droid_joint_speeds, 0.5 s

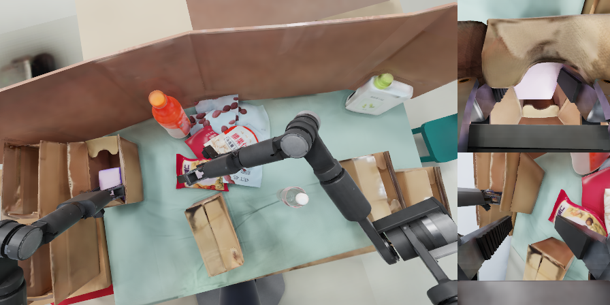R joints -44 82 61 -66 67 81 12, 573 6 212, 5 72 -69, 26 -68 -69, 68. L joints 27 72 130 69 -42 -99 -20, 605 264 126, 26 -4 -96, 13 99 0, 59. Camera 526 -94 868, 11 -4 -99, -27 -96 0

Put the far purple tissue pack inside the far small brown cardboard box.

[-0.01, 0.07, -0.02, 0.03, -0.04, -0.06, 0.01, 0.20, 0.05, 0.02, 0.00, 0.14, 0.05, -0.09, -0.17, 0.29]
